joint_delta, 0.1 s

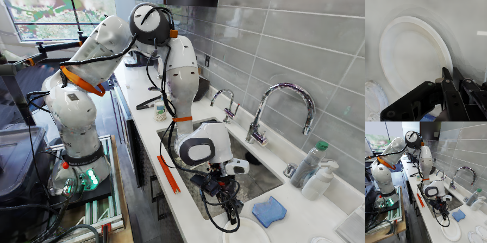R joints 20 47 -49 -136 -3 184 -14, 433 -369 190, 3 -57 -82, -3 82 -57, 9. Camera 127 -585 811, 34 75 -57, 92 -38 5

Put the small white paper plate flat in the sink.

R542487475480505489505491
